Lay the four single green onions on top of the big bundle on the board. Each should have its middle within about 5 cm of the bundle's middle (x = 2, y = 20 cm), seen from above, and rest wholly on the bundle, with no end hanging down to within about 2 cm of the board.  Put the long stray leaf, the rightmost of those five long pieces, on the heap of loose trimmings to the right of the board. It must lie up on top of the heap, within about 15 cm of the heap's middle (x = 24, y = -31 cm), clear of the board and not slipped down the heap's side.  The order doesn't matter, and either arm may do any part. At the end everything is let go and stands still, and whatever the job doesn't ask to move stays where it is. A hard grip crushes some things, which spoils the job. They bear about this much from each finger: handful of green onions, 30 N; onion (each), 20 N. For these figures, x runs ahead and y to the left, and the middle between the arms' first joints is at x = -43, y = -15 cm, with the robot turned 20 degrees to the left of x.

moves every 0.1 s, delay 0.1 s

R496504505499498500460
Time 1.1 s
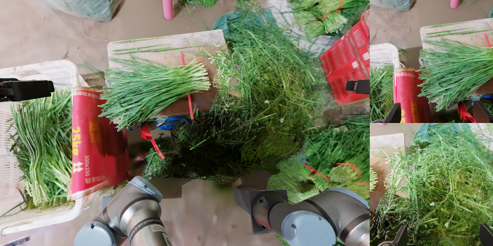C577 R603585294498589545600499505088 L424578287498587549600501502087

R492507509499496499460
R481518523497491498460
R470527535496486496490
R458539550494480495460
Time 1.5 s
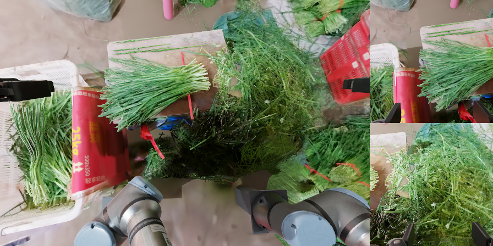C577 R601587297497590544600498510057 L424578287498587549600501502087

R448548561492475494467
R442554568491472493477
R438557573491470493477
R436558575491469493489
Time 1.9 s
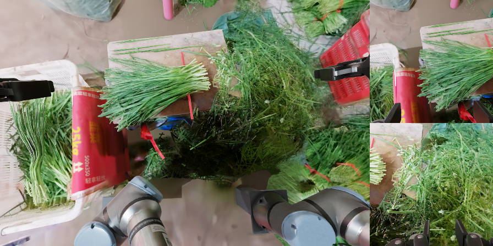C577 R588599311494593536595494530025 L424578287498587549600501502087

R436559576491469493500
R435560577490469493500
R435560577490469493500
R435560577490469492500
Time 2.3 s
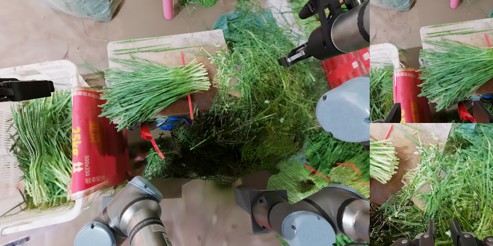C577 R573613329492596527584492554024 L424578287498587549600501502087

R435561577490469492500
R435561577491469492500
R435561577491468493500
R435561576490468493500
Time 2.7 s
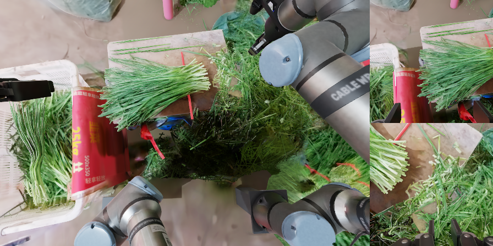C577 R557627348493598517566492574024 L424578287498587549600501502087

R435561576490468493500
R438559574490470493500
R440558572491471493500
R447551563492474494500
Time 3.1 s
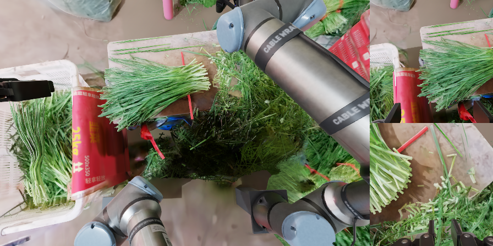C577 R542641366495600507544496589024 L424578287498587549600501502087

R453545555493477494500
R465535542495483496500
R474526531496487497500
R483517520497492498500
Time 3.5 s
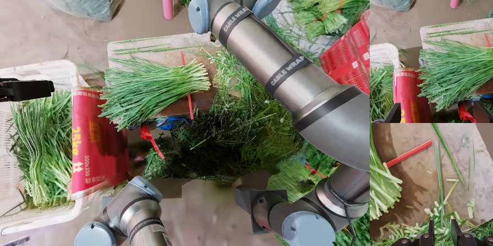C577 R531651378499600501528499596024 L424578287498587549600501502087

R490510511498495499500
R494506506
R497503503
R498502501
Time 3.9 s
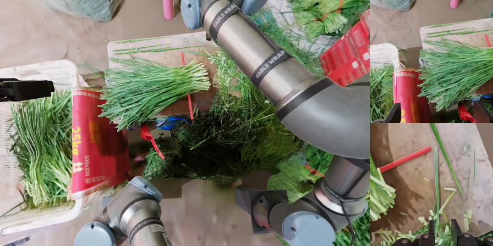C577 R529653381500600500524500597024 L424578287498587549600501502087

hold
hold
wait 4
R500507501500500500491
R499514501500499500491
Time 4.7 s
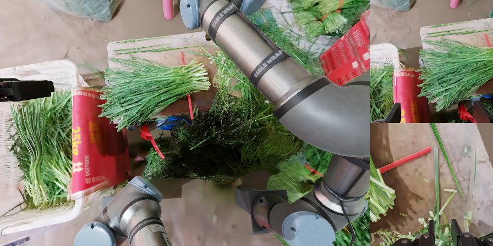C577 R529653381500600499523501597024 L424578287498587549600501502087

R497534502500498500491
R495552502500496500490
R494562502500496500500
R495566502500497500500
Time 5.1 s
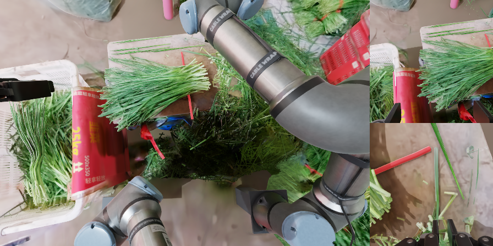C577 R528662382500600500522500598015 L424578287498587549600501502087

R497556501
R498545500
R499530500
R500519499
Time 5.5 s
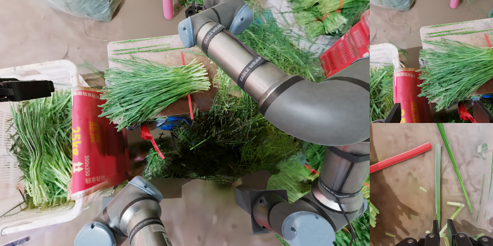C577 R527674382500600500520500598014 L424578287498587549600501502087

R500511499
R501506499
R501503499
R501502500
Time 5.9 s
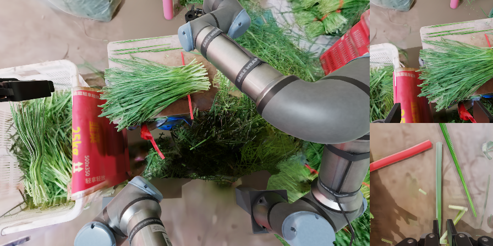C577 R527677382500600500520500598014 L424578287498587549600501502087

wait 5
R500504499
R499509497
R499516497
R499521496
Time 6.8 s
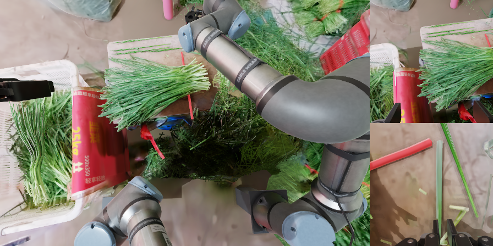C577 R527678382500600500520500598014 L424578287498587549600501502087

R499519497
R499516498
R499512499
R499510499
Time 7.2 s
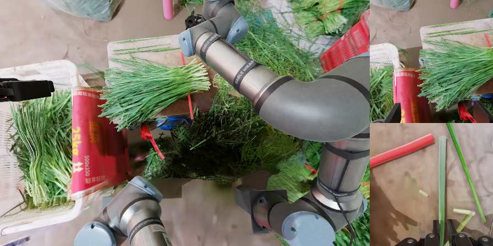C577 R527683381500600500520500598014 L424578287498587549600501502087

R499506499
R499504499
R499503499
R499503499
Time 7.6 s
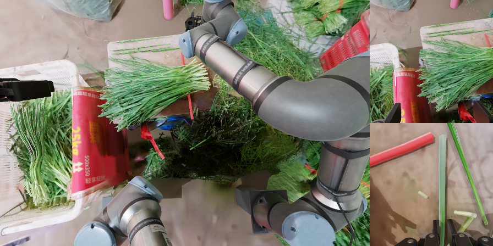C577 R527684381500600500520500598015 L424578287498587549600501502087

R499503499
R499503499
R499503499
R499503499
R499498498
R499494498
R499495498
R499495498
R498496499
R498497500
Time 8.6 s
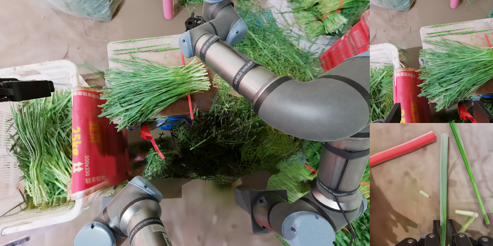C577 R527684381500600499520501598014 L424578287498587549600501502087

R498498500
R498499501
hold
R498500501
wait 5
R499499500500500500489
R499499500500500500489
R500499500500500500489
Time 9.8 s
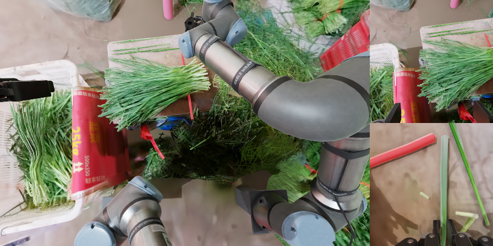C577 R526684381500600500520500598014 L424578287498587549600501502087

hold
hold
hold
R497493501
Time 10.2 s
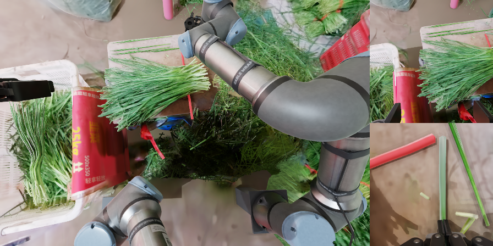C577 R526684381500600499520501598004 L424578287498587549600501502087

R495486501
R487467503
R481449504
R490441499
R501439494
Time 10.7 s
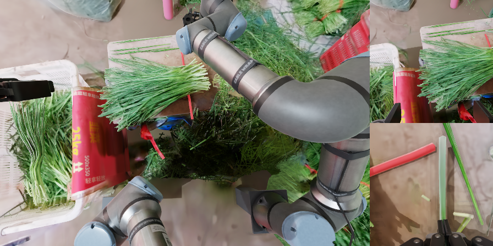C577 R524676381500600499520501598004 L424578287498587549600501502087

R510451491
R516464490
R514478493
R511488495
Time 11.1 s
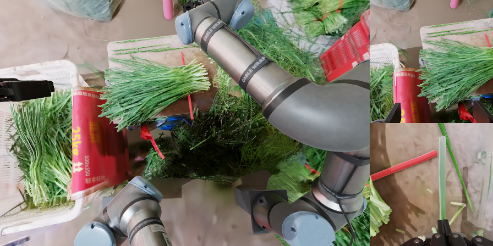C577 R525665380500600500520501598004 L424578287498587549600501502087

R506494497
R504497498
R502499499
R502499499
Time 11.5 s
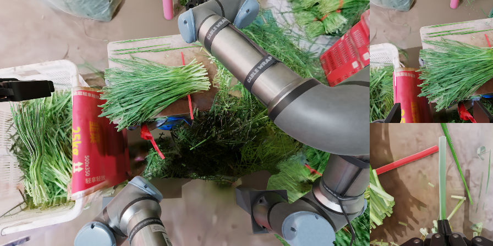C577 R527663379500600499520501598004 L424578287498587549600501502087

hold
hold
hold
hold
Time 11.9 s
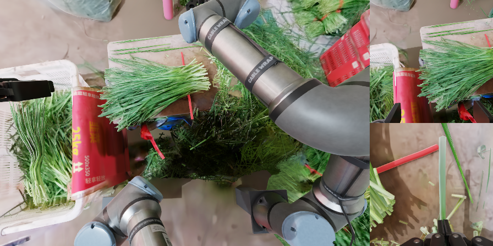C577 R527663379500600499520501598004 L424578287498587549600501502087

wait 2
R505500498
R512500495
R530500487
R546500480
R566500471
R582500464
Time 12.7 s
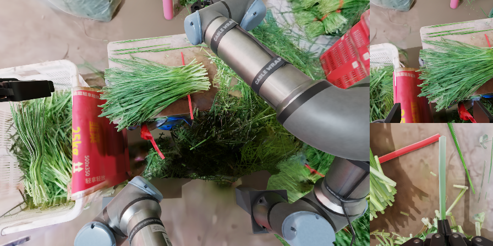C577 R535663376500600500520501598004 L424578287498587549600501502087

R592500459
R599500455
R602501454
R603501453
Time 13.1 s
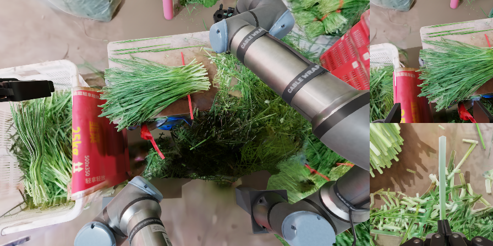C577 R557663366500600500520501598004 L424578287498587549600501502087

R604501453
R604500452
R603500453
R603500453
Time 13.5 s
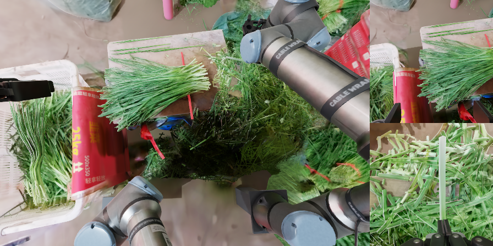C577 R583663355500600500520501598004 L424578287498587549600501502087

R591510458
R580519463
R557528473
R537534482
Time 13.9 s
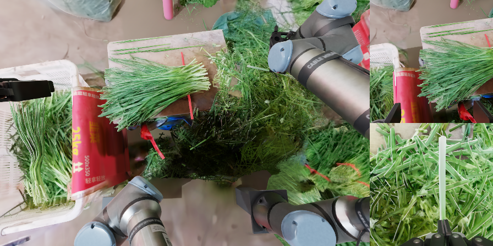C577 R604665346500600500520500598004 L424578287498587549600501502087

R521531490
R511528494
R505520497
R503513498
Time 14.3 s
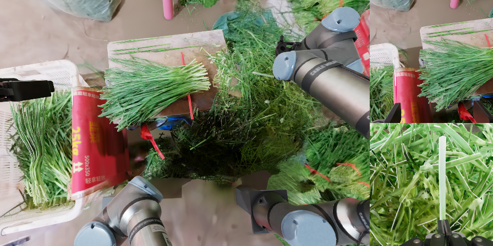C577 R609672344500600500520500598004 L424578287498587549600501502087

R501508499
R501505499
R500503500
hold
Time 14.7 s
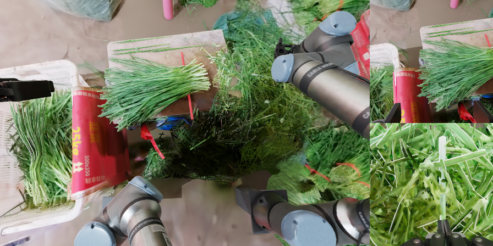C577 R609674343500600500520500598004 L424578287498587549600501502087

hold
hold
hold
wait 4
R500499500501500500518 L501503506500498499460
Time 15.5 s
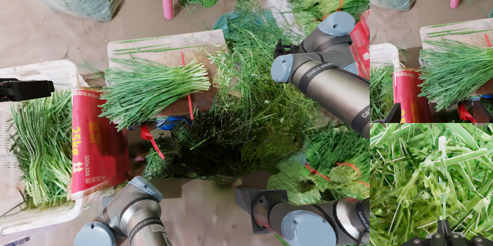C577 R609674343500600499520501598004 L424578287498587549600501502087

R500499500501500500518 L501507511499496499460
R500493500501500500518 L504517527498489497460
R500488499500500500518 L506527541496483496490
R501470499500500500540 L508539560494476494460
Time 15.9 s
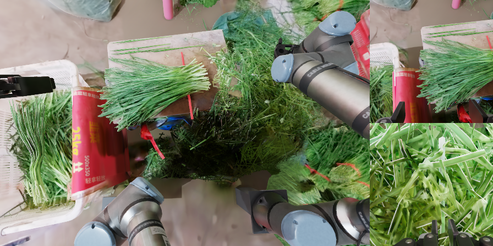C577 R609673344500600500520500598022 L425580291497588548600499508065

R501453499499500500540 L511548574493470492460
R501435500500500500540 L513554584493466491474
R501423500500500500540 L515558590493464491477
R500424500500500500540 L515558593493463491480
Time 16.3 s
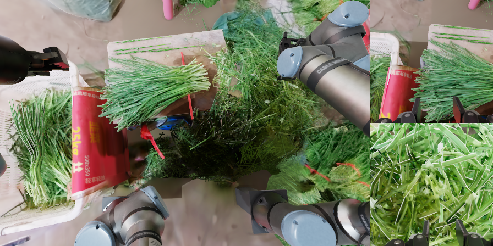C577 R609662344500600500520500598052 L427592308492591541594494532032

R500429499500500500536 L516559594492463491492
R500444499500500500526 L516560595492462490500
R501458499500500500526 L516560595492462490500
R501473499500500500514 L516561595492462490500
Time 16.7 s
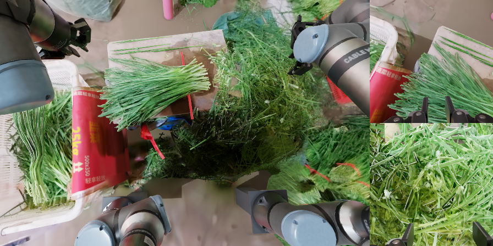C577 R609646344500600500520500598086 L430606331488594531579490560024

R501484500 L515561594492462491500
R501492500 L515561594492462491500
R500496500 L515562594492462491500
L515562594492462490500
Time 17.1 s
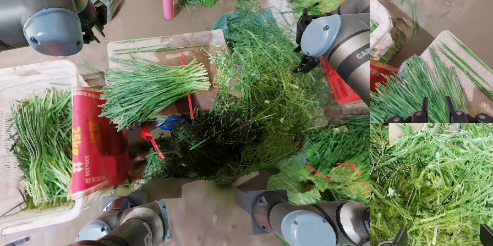C577 R609642344500600500520500598088 L433620353488597521555489583024

L515562594492462490500
L515562594491462490500
L516562593491462490500
L515560590491464490500
